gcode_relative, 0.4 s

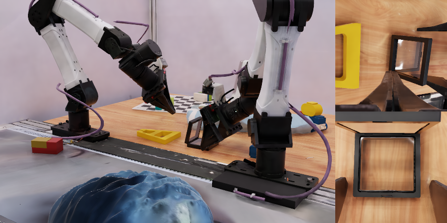R 145 -75 21, -5 82 -57, 100 6 -1, 86. L 127 49 102, 68 -34 -65, 14 -81 57, 0. Camera -823 -605 365, 80 56 -23, 58 -82 0

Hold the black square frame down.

T1 G91 G1 X0.0 Y0.0 Z0.0 A0.0 B0.0 C0.0 S86.5
T2 G91 G1 X-3.1 Y-12.3 Z-16.3 A-2.3 B1.5 C-1.5 S0.0
